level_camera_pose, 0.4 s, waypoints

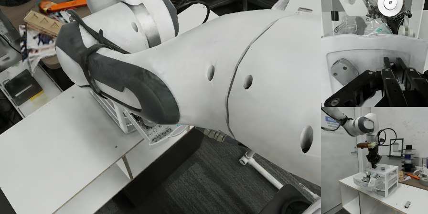R -79 595 374, 0 100 0, -77 0 -64, 16. Camera 786, 0 89 46, 100 0 0
R480649343500600500423500436016

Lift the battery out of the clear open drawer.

R481649344500600500423500436000
